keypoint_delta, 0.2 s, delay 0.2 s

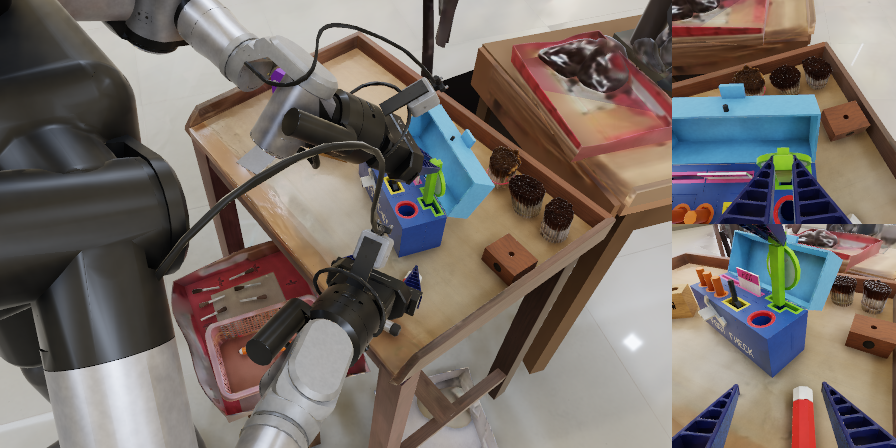R 85 753 519, 43 34 84, 89 1 -46, 71. L 151 677 652, 76 60 25, 31 0 -95, 16. Camera 853, 0 79 62, 100 0 0

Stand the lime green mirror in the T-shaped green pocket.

R500500500496500502504500498 L499509498494501515504501485
